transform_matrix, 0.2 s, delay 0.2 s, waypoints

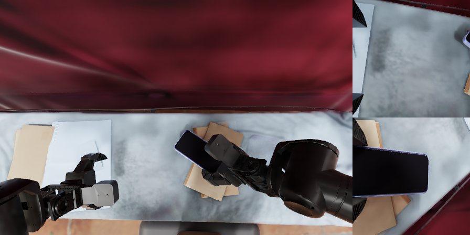R 265 -30 65, 28 41 -87, 82 -57 0, 78. L 216 282 89, 35 -22 -91, -94 -10 -34, 94. Camera 149 46 797, 33 5 -94, 2 -100 -4
right matrix: 0.492 0.825 0.279 0.265 0.717 -0.565 0.408 -0.030 0.494 -0.001 -0.869 0.065; gripper: 0.078
left matrix: 0.016 -0.935 0.353 0.216 -0.971 -0.098 -0.217 0.282 0.238 -0.340 -0.910 0.089; gripper: 0.094

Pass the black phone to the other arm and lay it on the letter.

right matrix: 0.424 0.874 0.238 0.267 0.760 -0.486 0.432 -0.018 0.493 -0.002 -0.870 0.066; gripper: 0.060
left matrix: 0.012 -0.953 0.302 0.228 -0.958 -0.097 -0.268 0.263 0.285 -0.286 -0.915 0.090
